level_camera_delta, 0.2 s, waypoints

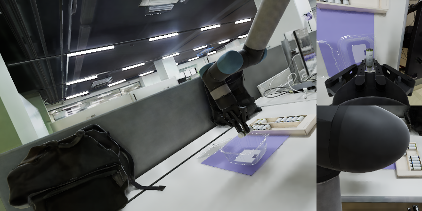R 269 255 683, 11 97 -21, 47 -23 -85, 21. Camera 381, -2 5 100, 93 37 0

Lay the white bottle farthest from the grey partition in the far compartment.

R575519610508498509479
